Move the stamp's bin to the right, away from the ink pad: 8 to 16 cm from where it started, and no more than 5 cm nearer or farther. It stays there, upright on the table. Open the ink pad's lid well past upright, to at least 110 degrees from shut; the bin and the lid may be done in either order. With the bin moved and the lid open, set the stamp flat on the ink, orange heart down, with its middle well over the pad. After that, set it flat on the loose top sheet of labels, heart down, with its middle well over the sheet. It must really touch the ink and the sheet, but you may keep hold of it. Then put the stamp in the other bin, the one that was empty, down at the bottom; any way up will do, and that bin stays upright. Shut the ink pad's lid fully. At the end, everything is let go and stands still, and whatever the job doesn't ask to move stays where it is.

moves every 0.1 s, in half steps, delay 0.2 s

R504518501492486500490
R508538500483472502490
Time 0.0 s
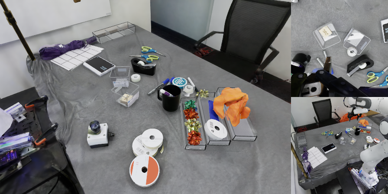C543 R440542414506599508454496589089e332471348

R514554501477460503482
R518564504472454504490
R520566504471450504482
R523562505471450504490
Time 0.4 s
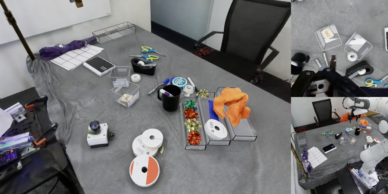C543 R441548413504600500441503581068e336471350

R527558506471450502484
R529556506471450502492
R531554509473448502488
R531554509473448502495
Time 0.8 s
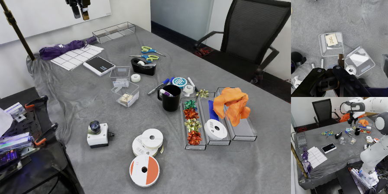C543 R442557413504599488426511566054e341470355

R531554509473448502492
R531554509473450502500
R530556511472450504495
R528556510471448504500
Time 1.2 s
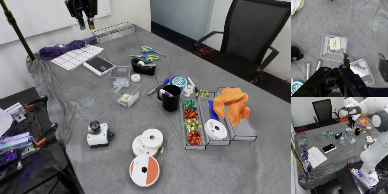C543 R444566413507597475412517544043e348470359

R528558510471448504500
R528558510473448502500
R529558508473450502500
R527558508472450504500
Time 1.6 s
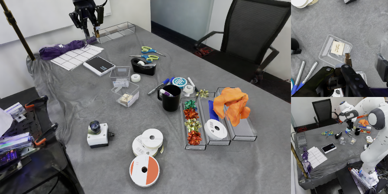C543 R448577414513591462403520515040e354471366

R523560505472450504500
R523560507472450504500
R523560507472448504500
R523560509472448504500
